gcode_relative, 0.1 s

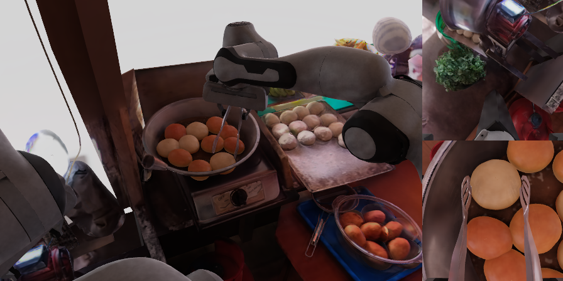R 639 27 264, -15 5 -99, 52 86 -4, 57. L 154 512 408, 0 -1 -100, 75 -66 0, 78. Camera -242 279 983, 72 -15 -67, -20 -98 0

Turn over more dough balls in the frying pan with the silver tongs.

T1 G91 G1 X0.4 Y-0.4 Z-1.6 A0.2 B0.4 C0.0 S56.2
